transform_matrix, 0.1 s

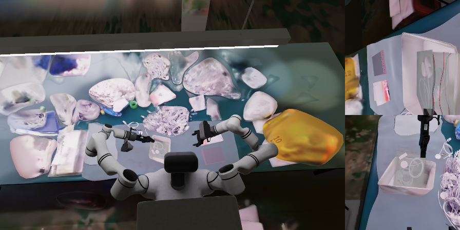R 283 -128 220, 6 53 -84, 100 0 7, 63. L 323 143 114, -3 -81 -59, 7 58 -81, 3. Camera -142 33 1376, 46 -2 -89, -5 -100 0
right matrix: -0.042 0.997 0.059 0.283 0.847 0.005 0.532 -0.128 0.530 0.072 -0.845 0.220; gripper: 0.063
left matrix: -0.997 0.070 -0.028 0.323 0.064 0.584 -0.809 0.143 -0.040 -0.808 -0.587 0.114; gripper: 0.003

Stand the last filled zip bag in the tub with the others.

right matrix: -0.041 0.997 0.059 0.283 0.847 0.003 0.531 -0.128 0.529 0.072 -0.845 0.220; gripper: 0.064
left matrix: -0.997 0.074 -0.034 0.323 0.071 0.591 -0.804 0.143 -0.039 -0.804 -0.594 0.113; gripper: 0.014
